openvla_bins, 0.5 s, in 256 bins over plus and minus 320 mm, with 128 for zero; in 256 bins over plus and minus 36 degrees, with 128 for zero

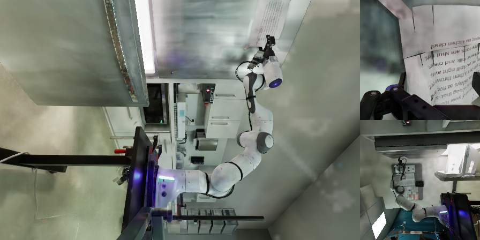R 564 -530 975, 2 -93 37, 1 -37 -93, 87. Camera 131, 100 0 0

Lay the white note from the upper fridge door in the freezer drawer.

128 131 127 160 128 129 254
